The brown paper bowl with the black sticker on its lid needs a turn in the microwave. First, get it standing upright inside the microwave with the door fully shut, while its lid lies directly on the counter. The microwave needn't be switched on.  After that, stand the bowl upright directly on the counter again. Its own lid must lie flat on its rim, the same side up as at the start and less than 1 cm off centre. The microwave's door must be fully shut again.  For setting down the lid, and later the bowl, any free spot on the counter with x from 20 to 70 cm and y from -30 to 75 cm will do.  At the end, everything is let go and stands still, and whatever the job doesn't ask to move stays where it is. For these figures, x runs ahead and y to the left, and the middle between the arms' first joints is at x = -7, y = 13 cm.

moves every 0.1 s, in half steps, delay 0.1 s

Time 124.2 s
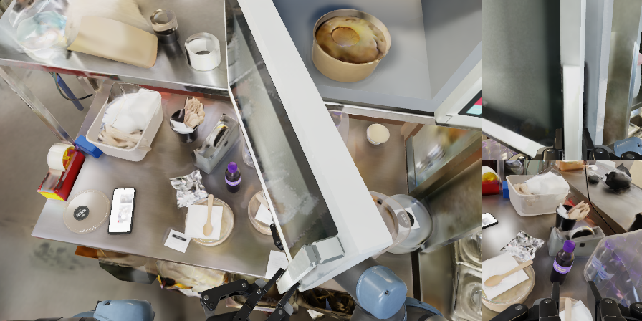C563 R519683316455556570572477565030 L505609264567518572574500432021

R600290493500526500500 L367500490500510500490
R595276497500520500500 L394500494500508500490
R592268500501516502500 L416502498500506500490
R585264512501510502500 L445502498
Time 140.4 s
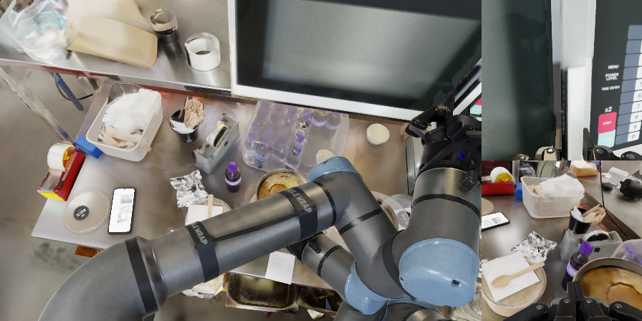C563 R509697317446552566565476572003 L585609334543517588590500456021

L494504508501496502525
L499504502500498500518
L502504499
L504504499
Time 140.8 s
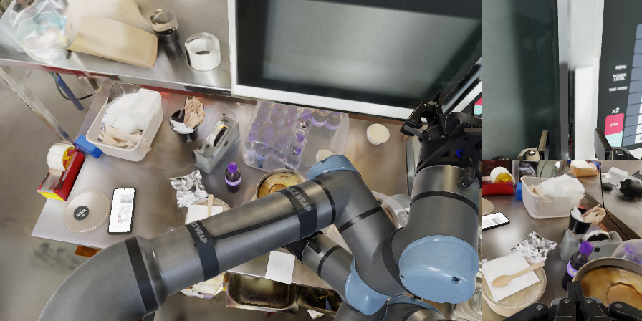C563 R509697317446552566565476572003 L583609335542517589591500458046

L504504499
hold
hold
hold
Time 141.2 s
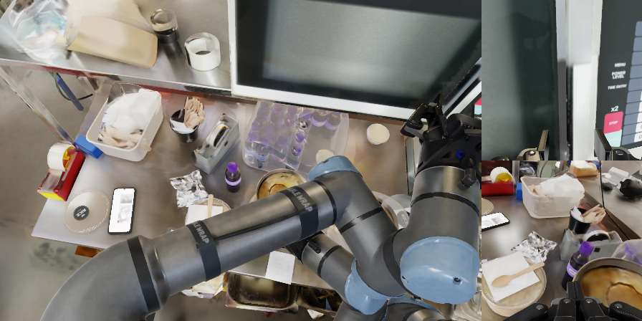C563 R509697317446552566565476572003 L584609335541517589591500458046

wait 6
L488498481
L476498461
L447500434
L420502415498500501500
L371508426496504501500
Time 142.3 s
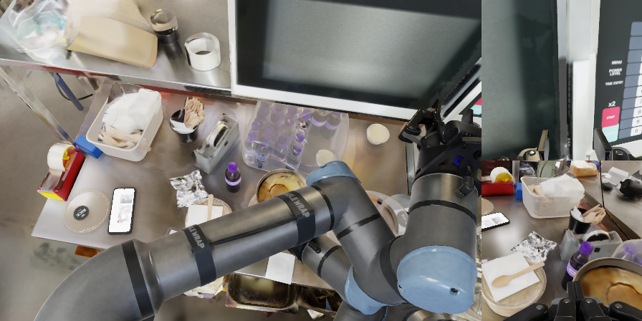C563 R509697317446552566565476572003 L580609330542517589591500458046

L332514442497508503500
L296520461495512504500
L275524473495514504500
L263528481493516504500
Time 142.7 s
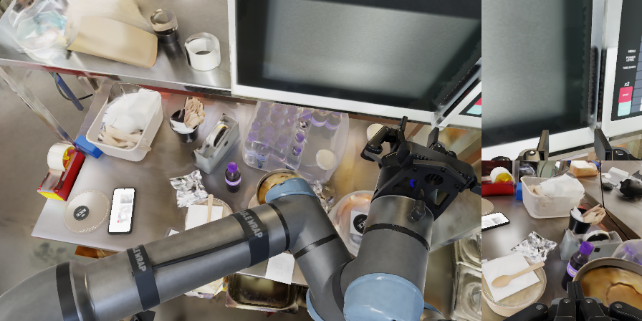C563 R509697317446552566565476572003 L560611324544520587589500455046

L257530485493516504500
L254532488491516505500
L254536488491514505500
L254542494487510506462
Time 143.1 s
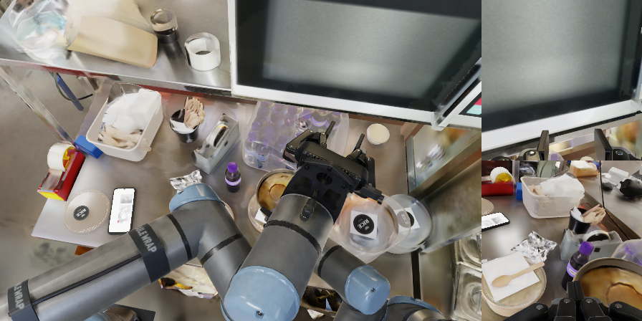C563 R509697317446552566565476572003 L531613323550523584586500449046

L256546500483504507462
L259554511476496509462
L261560519470490511490
L265568531462482513476
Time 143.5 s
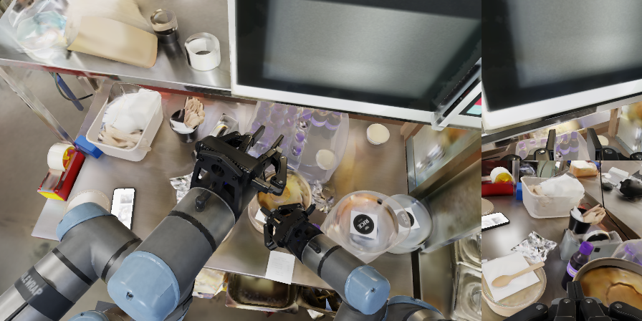C563 R509697317446552566565476572003 L501618324550531581585499448018

L269572538457476515490
L271576545452472514500
L273576549450468515500
L273570551448466515500
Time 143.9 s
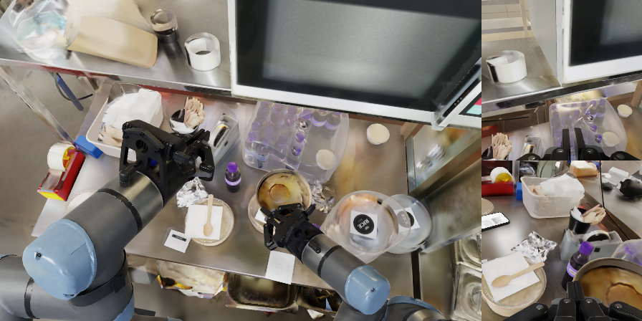C563 R509697317446552566565476572003 L472628330538550578590497457008

L274570553448464515500
L272570554448464515500
L272572554448464515500
L276572554448466515500
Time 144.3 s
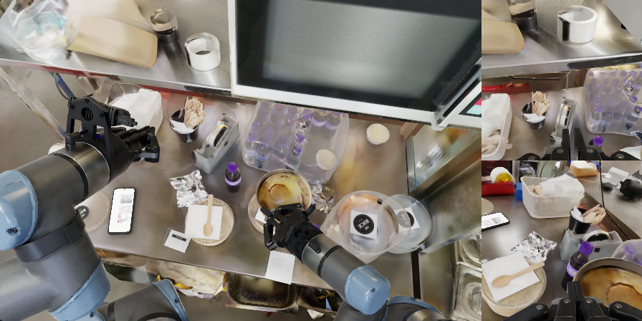C563 R509697317446552566565476572003 L445636337523568570596496472008

L280572553449468517500
L309562547455472516500
L336554539462476513500
L387536526474484510500
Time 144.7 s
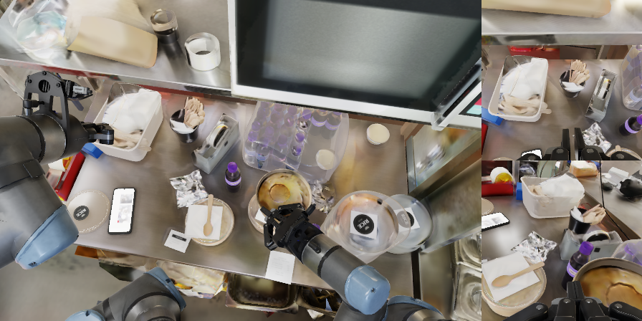C563 R509697317446552566565476572003 L420644344509582557599499486008

L427524515483490505500
R483502499500494500498 L461514508490494503500
R466504498500486500498 L480506504
R432508495499476498498 L490504503
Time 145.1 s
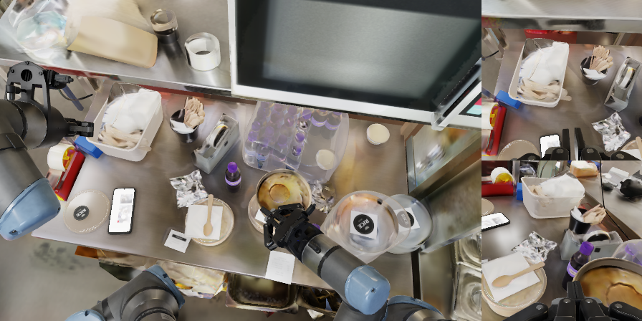C563 R509697317445552565564476573003 L412647346505585552599500490008

R404510493499466498498 L496502501
R370514491499456498498
R344518488499446498498
R325522486499440498498
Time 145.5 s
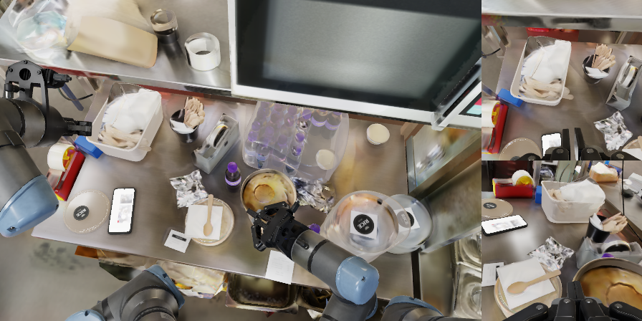C563 R496698316437553556552476582003 L411647346505586551600500491008

R312526485500436500498
R309534488500436500498
R310540492500438500498
R317550496500442500498
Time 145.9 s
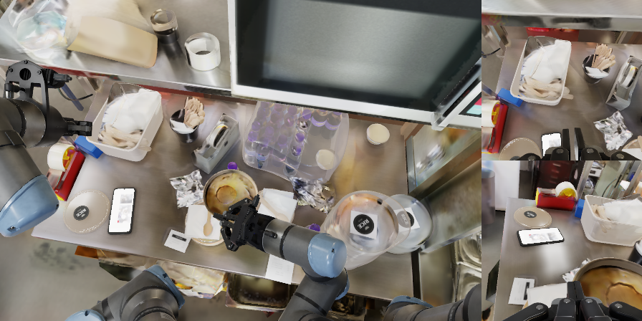C563 R474702314424554538529476593003 L411647346505586551600500490008

R323558501500446500498
R330566503500450500498
R333572506500454500498
R339578506500456500498
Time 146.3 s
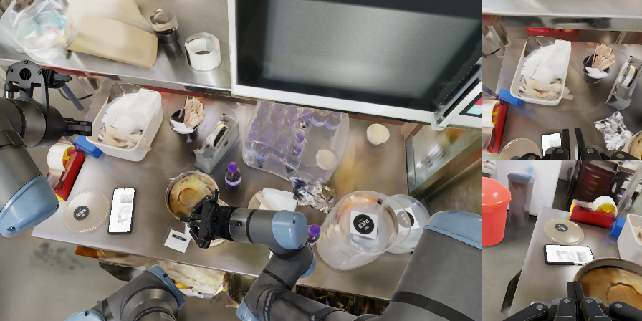C563 R453708314418554520508476597003 L411647346505586551600500490008

R342582508500458500498
R364588505500464500498
R385594505500470500498
R414604505500478500498
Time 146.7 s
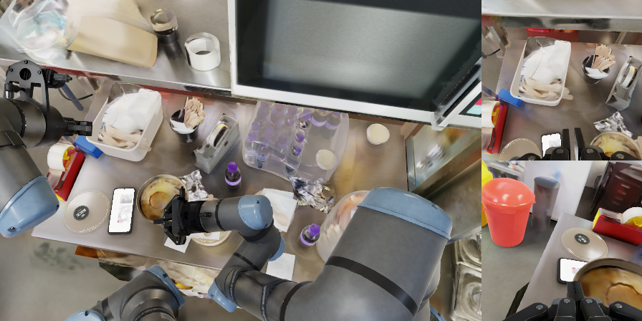C563 R435718315416554506492476597003 L411647346505586551600500490008

R437610504500486500498
R456606505500490500498
R470600503
R480584502
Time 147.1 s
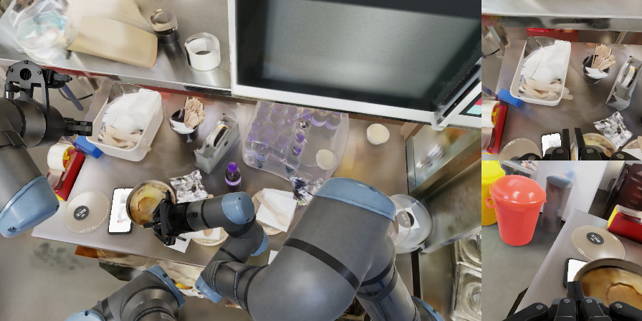C563 R427731316416554501486476596003 L411647346505586551600500490008

R488572502
R492558500
R496548501
R498538501
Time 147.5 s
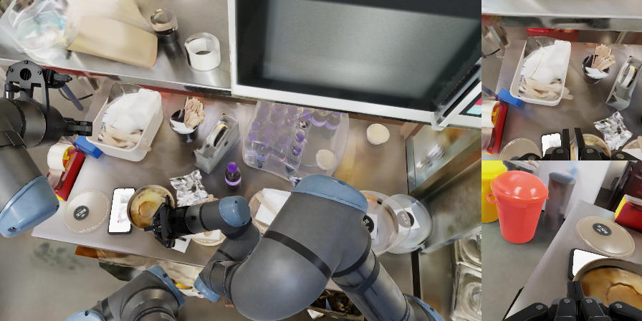C563 R426739316416554500486476596003 L411647346505586551600500490008

R498530499498500501498
R498524499
R498518501
R498514501
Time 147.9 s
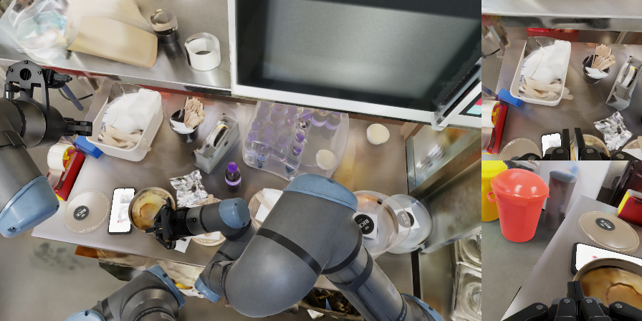C563 R426742316416554500486477596003 L411647346505586551600500490008

R498512501
R500508500
R500508500
R500508500499500498526
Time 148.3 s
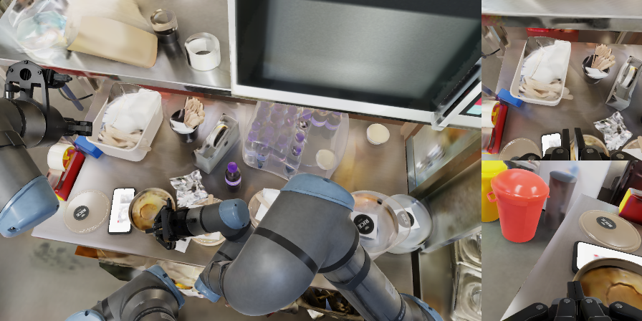C563 R426743316415553500486477596003 L411647346505586551600500490008

R500506500499500498526
R500506500499500498526
R500506500499500498526
R500504500500500500511
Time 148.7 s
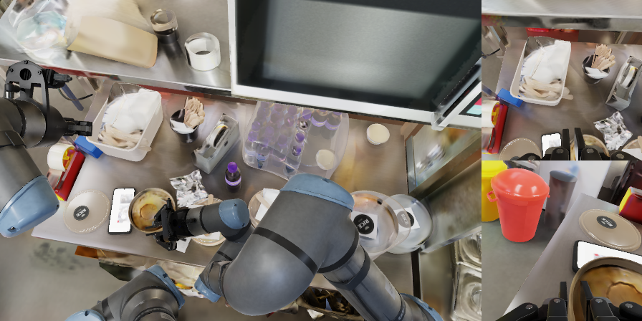C563 R426744316416554500486477596029 L411647346505586551600500490008

hold
hold
hold
hold
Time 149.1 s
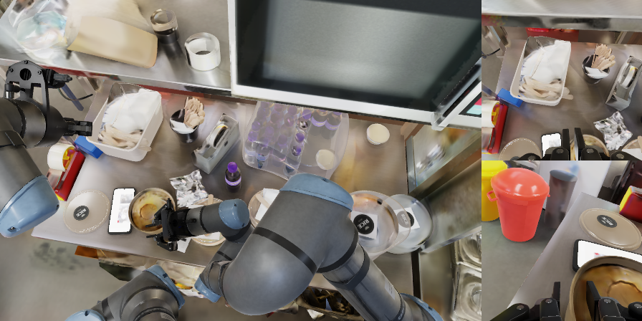C563 R426744316416554500486477596028 L411647346505586551600500490008

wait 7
R504488501
R506478500
R511462501
R513450500
R504456513503490497500 L492518494498498501500
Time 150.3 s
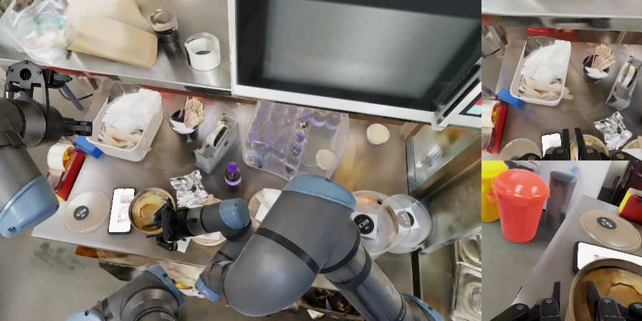C563 R426741316416554500485477596028 L411647346505586551600500490008

R492466523507482496500 L486536489494496500500
R475476541514466492472 L475568478488494502500
R459480558520454490472 L466590470484492503500
R445484569526446488472 L458612465482490501500
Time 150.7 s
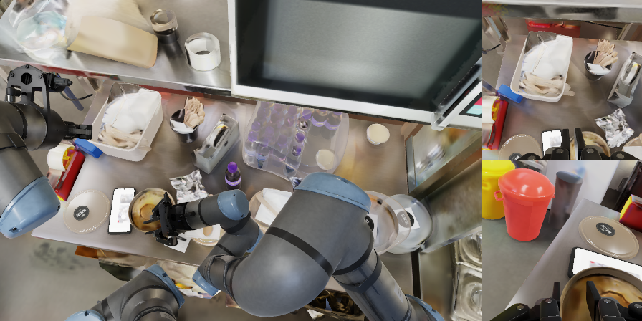C563 R425738319417556494476474594028 L409652344504587548600500492008

R436486573531442486490 L453624460480488502500
R425490577537438485487 L446640453477486501500
R415494578543436485500 L443652450475486499500
R403500579548436486500 L438664446473484500500
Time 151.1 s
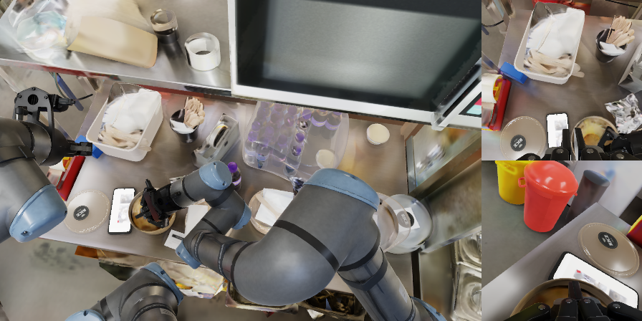C563 R416736327424562483452464580000 L403668339501591541600500497008

R393504582553434488500 L435672442472484498500
R384508581558436493500 L432682439472484498500
R378514580561438496500 L431686437472484496500
R373518578563440502500 L431690435470484497500
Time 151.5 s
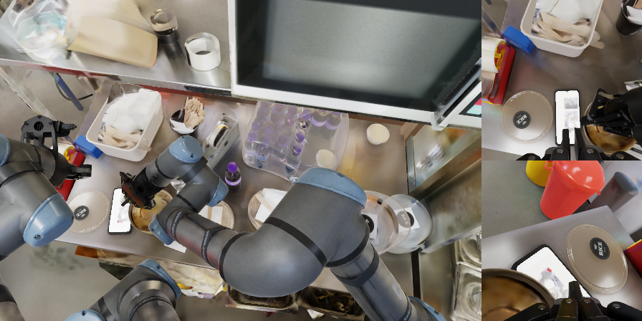C563 R403737337432570478432451555000 L395688332500595530600499504008

R371520578563442508500 L431692435469484495500
R369524577560446513500 L431694435469482495500
R368526575558448520500 L431694435471482494500
R369532572553452524500 L433696437471484494500
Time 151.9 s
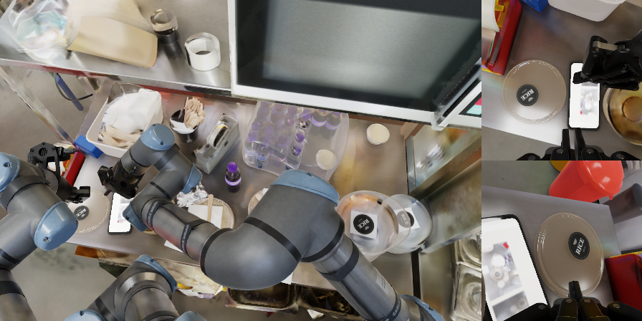C563 R388739346434573481425438524000 L386711325500598517599498511008

R371536570548456529500 L436696438473484493500
R383542562540462530500 L442686444475486493500
R395546554534466530500 L450676450477488494500
R418550541526474524500 L461650460482490495500
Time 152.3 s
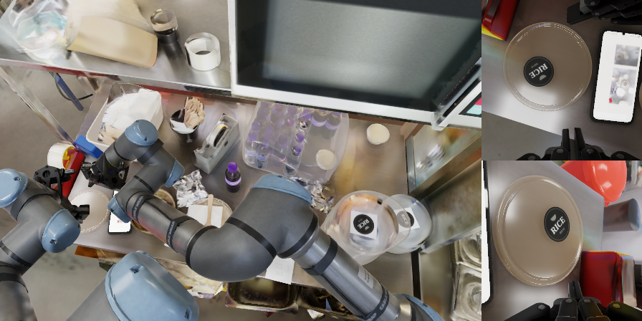C563 R372743355429568482431428498000 L378734318502600506598497518008

R438552531518482518500 L472628469487492498500
R462552520512488511500 L484602480491496498500
R479552513506494507500 L490582488
R490540507503498503500 L496556493
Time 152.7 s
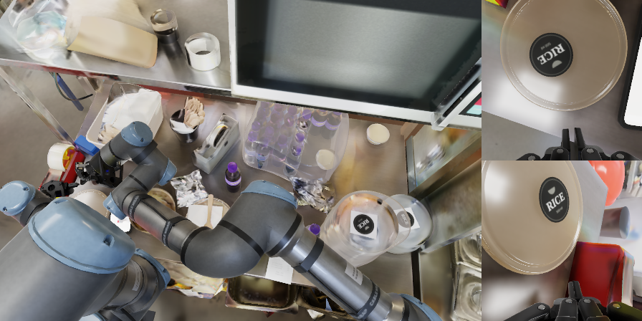C563 R365749358426564481437423488000 L375749315503600501598497521008

R495528506 L499536496
R499516504 L499520498
R501510504 L499510498
R501506504 L499504498
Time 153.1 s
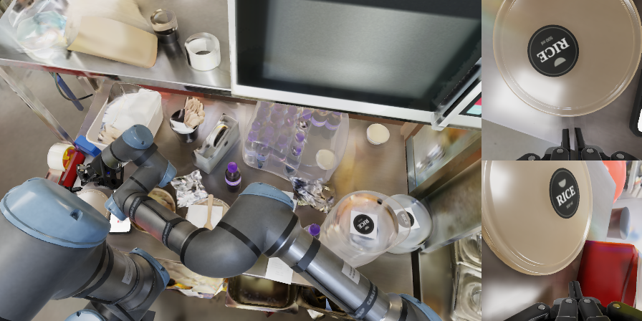C563 R365752358425564481438423487000 L375753315503600500598497521008

R501504502
hold
hold
hold
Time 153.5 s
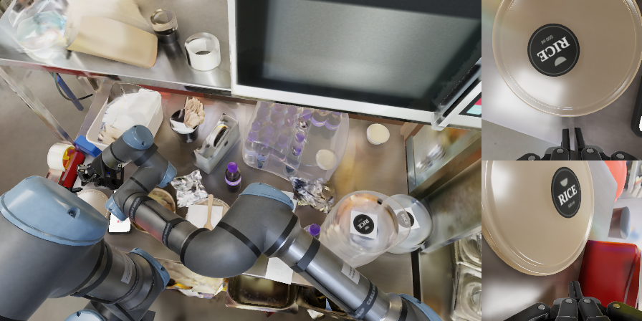C563 R365753358425564482437423487000 L375754314503600500598497521008

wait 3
R502504499 L501504502
R501510498 L501508502
R501514498 L499512502
R501520496 L499516504
R501520496 L499516504
R501518496 L499514504
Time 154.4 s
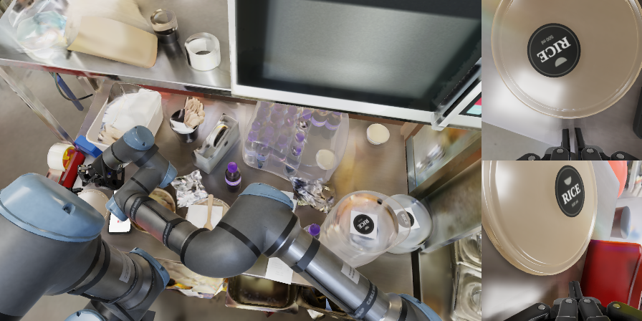C563 R365754358425564482438423487000 L375755315503600500598497521008

R500516494 L501512504
R500512494 L501510504
R500510494 L501508504
R500508494 L501506504
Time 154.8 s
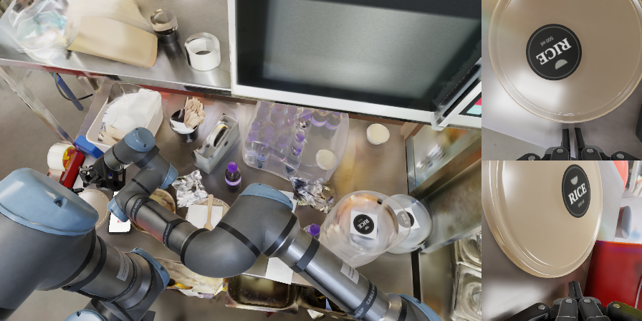C563 R365756358425564482438423487000 L375756315503600500598497521008

R500508492 L501506504
R500506492 L499504504
R500506492 L499502504
R500504492 L497502505
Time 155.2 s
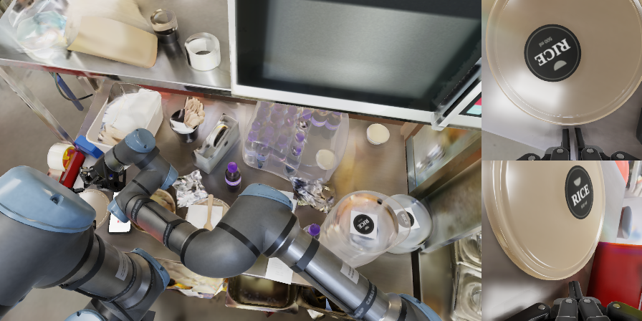C563 R365756358425564482437423487000 L375757315503600500598497521008

R500500492 L497500505
R500498492 L497500505
R500498492 L498500507
R500498492 L498500507
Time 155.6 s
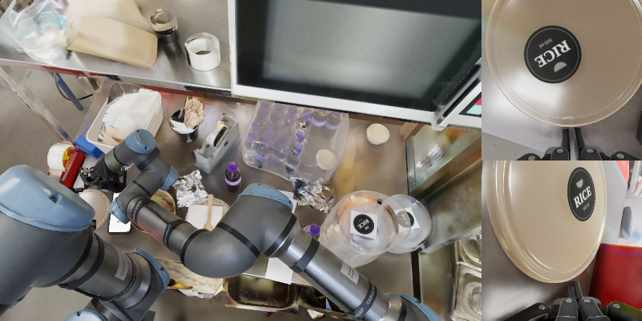C563 R365757357425564482438423487000 L375757316503600500598497521008

R500498492 L498500507
R500498492 L499500504
R498498494 L499500504
R498498494
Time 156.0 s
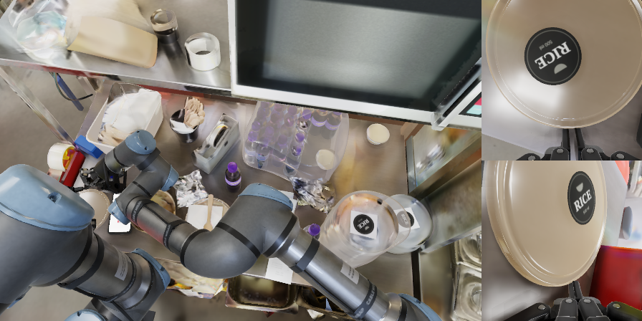C563 R366757357425564482437423487000 L375757316503600500598497521008

R498498494
R498498494
R496498495
R496498495
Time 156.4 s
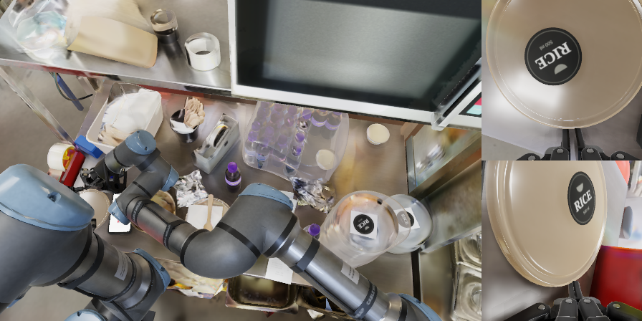C563 R366757357425564482437423487000 L375757316503600500598497521008

R496498495
R496498495
R496498495
R496498495
R496498495
R496498495
R496498495
R496498495
R496498495
R496498495 L499498502
R496498495 L499498504
R496496495 L499496504
R498494492 L499494504
R498490492 L497490505
R498486494 L497486505
R496482495 L497482505
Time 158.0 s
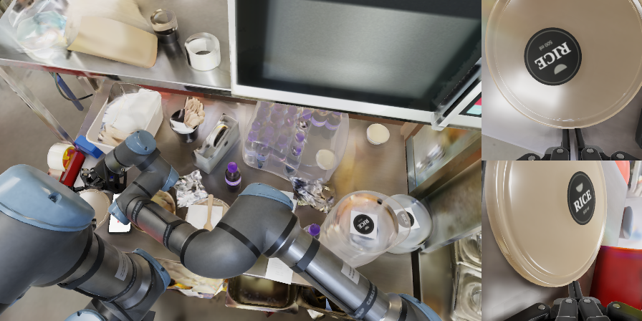C563 R366756357425564482437423487000 L375757316504600500598497521008

R496478495 L497478505
R496476495 L497476505
R496474493 L497474503
R496478493 L497476503
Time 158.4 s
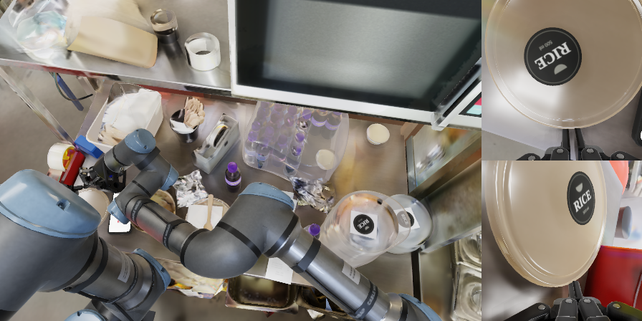C563 R366754357425564482437423487000 L375754316503600500598497521008

R496480493 L497480503
R496486493 L497484503
R496490495 L495490506
R496494495 L495492506
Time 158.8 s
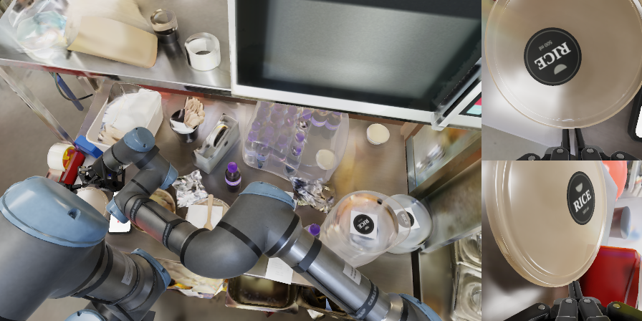C563 R366752357425564482437423487000 L375753316503600500598497521008

R496496495 L495494506
R496496495 L495496506
R496496495 L495496506
R496496495 L495496506
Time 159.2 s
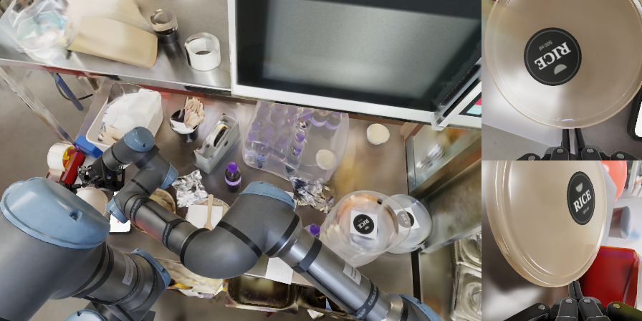C563 R366752357425564482437423487000 L375752316504600500598497521008

R496496495 L495496506
R496496495 L497496505
R496496495 L497496505
R496496495 L497496505
R496496495 L497496505
R496496495 L497496505
R496492495 L495492506
R496488493 L495486506
R496478495 L495478506
R498470494 L497468505
R504464493 L503462503
R510460493 L507458504
